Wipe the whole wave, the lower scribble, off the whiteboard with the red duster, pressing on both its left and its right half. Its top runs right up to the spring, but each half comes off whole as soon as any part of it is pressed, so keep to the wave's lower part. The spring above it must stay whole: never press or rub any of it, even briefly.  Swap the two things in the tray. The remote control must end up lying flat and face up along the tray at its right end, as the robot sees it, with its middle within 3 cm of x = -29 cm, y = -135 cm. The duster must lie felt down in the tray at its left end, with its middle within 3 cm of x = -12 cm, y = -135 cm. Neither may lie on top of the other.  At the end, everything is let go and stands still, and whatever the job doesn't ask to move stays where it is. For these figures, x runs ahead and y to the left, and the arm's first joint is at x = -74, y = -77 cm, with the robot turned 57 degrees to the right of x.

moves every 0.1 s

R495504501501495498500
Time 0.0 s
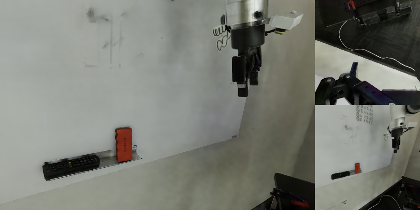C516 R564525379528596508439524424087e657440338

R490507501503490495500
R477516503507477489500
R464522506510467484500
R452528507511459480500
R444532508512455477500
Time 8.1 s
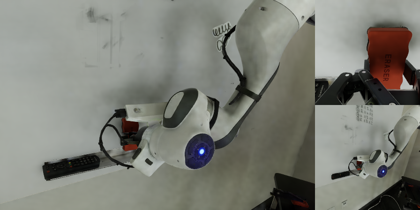C516 R484572407451530582586499551054e595463359

R566437504514493509490
R573437520509496507490
R577437532505498505490
R579437539502499504490
R578440540499499503490
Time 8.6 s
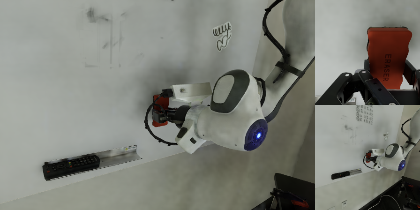C516 R509551418447517583584496555054e617447354

R578442540497499503490
R577442539497499503490
R576442538497499503490
R575442537498500503490
R574442537498500503490
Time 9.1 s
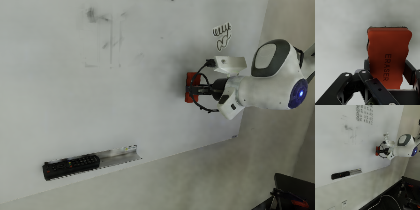C516 R535534434447518583584496555054e646439348

R572441537498500503490
R571441539498499503490
R571441540
R569443539
R565444539499500503490
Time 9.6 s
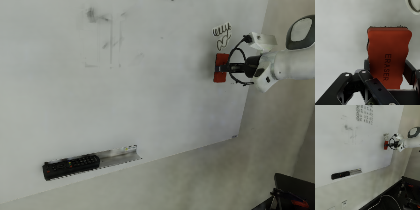C516 R566513451446518582583497555054e672443336

R549453532499500503490e543515496
R535462526499500503490e539514507
R516475516
R501485508
R494490505
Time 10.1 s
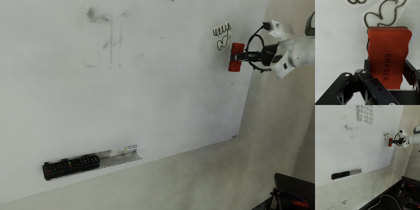C516 R579504457447517583584499554054e684448334

R492492505
R494493506
R495493507
R496494507
R497497506
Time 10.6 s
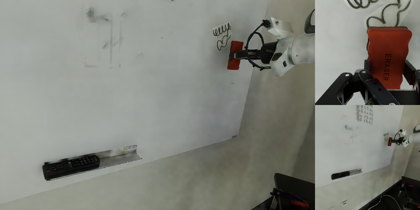C516 R578502458446517582583499555054e685448335

R498499504
R499501502
hold
hold
hold
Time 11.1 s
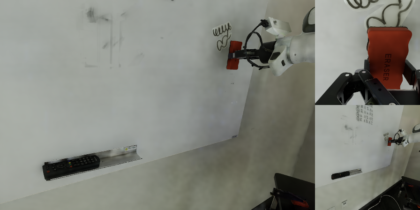C516 R578502459446518582583499555054e684447337

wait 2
R498500503
R496501507
R489502518
R484504528e491494537
R480505535e487493544
R479505538
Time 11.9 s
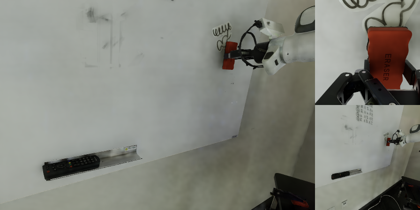C516 R574503465445519582583501556054e683446345

R483503535
R487500531
R493498525
R498496521
R501496515
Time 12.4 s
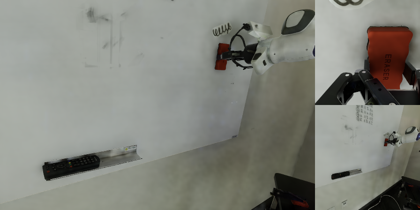C516 R570505474445520581583500556054e681446356

R503495513502502501490
R503495513502502501490
R503495513502503501490e503503508
R503495513502503501490e502502507
R503495513502503501490
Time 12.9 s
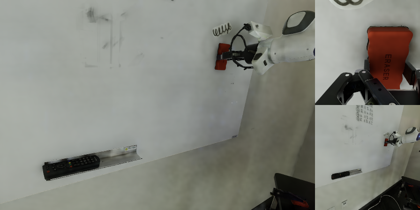C516 R571505474444520580582500557054e683447358

R503495513502504501490
R503495513502504501490
R503495513502504501490
R503495513502504501490
R503495513502504501490
R503495513502504501490
R503495513502504501490
R503495513502504501490
R503495513502504501490
R504496506502504501490
R505498500502504501490
R506502484503504501490e522510494
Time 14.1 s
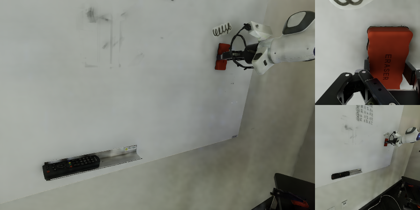C516 R571505473444520581582500557054e684448358

R506507467503503501490e532515487
R494513451502502501490
R483516442502500502490
R464519441503499502490e505503501
R449523444503498502490e484494511
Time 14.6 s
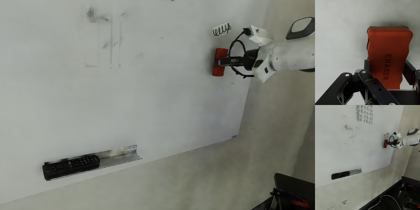C516 R562511457442520579581500559054e687449357

R436526446502498501490
R429528448502497501490
R426530451502498501490
R425531453501498501490
R423532455501498502490
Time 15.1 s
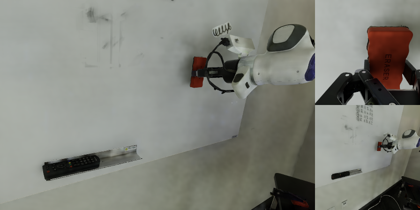C516 R536521435437520575576499565054e669444362

R421530456501497502490
R420530458501497502490
R419531458501497502490
R418531458502498502490
R417532457502498503490
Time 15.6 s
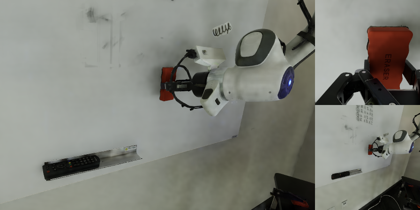C516 R510531418432521570572499570054e640440356

R417534457501497503490
R417535457501497503490
R417537457500497502490
R417538457499496502490e425541470
R416538456499496502490e430545476
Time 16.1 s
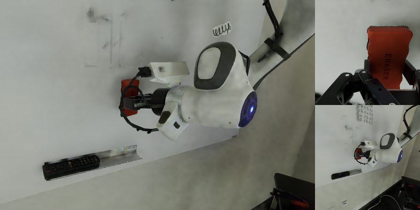C516 R478541396427518566566497575054e610451339

R417539458498496502490
R418540461497496501490
R417540461498496500490
R416539461498496500490
R416539461499496500490
